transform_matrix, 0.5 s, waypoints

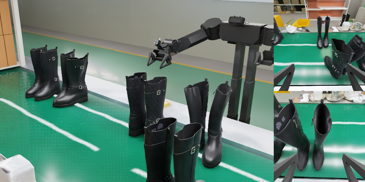R 739 -201 324, 82 1 -57, 2 -100 0, 84. L 593 345 393, 96 0 -27, 0 -100 0, 99. Base. Camera 2013 824 769, -70 -63 -34, -67 74 0
right matrix: 0.575 0.018 0.818 0.739 0.011 -1.000 0.014 -0.201 0.818 0.001 -0.575 0.324; gripper: 0.084
left matrix: 0.266 -0.001 0.964 0.593 -0.001 -1.000 -0.001 0.345 0.964 -0.001 -0.266 0.393; gripper: 0.099
base: 0.000 0.000 0.000

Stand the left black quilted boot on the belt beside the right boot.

right matrix: 0.572 0.018 0.820 0.739 0.011 -1.000 0.014 -0.201 0.820 0.001 -0.572 0.326; gripper: 0.085
left matrix: 0.266 -0.002 0.964 0.592 -0.002 -1.000 -0.002 0.344 0.964 -0.001 -0.266 0.393; gripper: 0.100
